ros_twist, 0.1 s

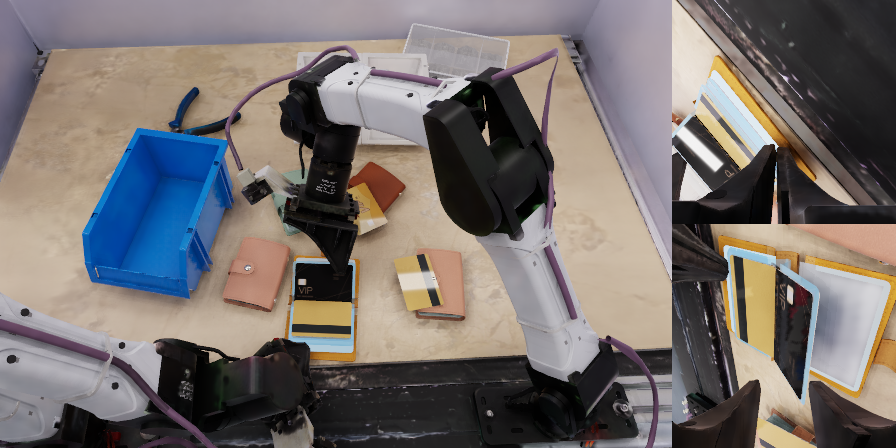R 216 -28 65, -59 24 -77, 80 -1 -61, 34. L 92 24 16, 32 -57 -76, -37 66 -66, 0. Camera -119 -15 702, 53 -2 -85, -4 -100 0

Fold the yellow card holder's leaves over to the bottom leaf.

right_twist: {linear: {x: 0.000, y: 0.000, z: 0.000}, angular: {x: 0.00, y: 0.00, z: 0.00}}
right_gripper: {position: 0.034}
left_twist: {linear: {x: 0.000, y: 0.000, z: 0.000}, angular: {x: 0.00, y: 0.00, z: 0.00}}
left_gripper: {position: 0.000}
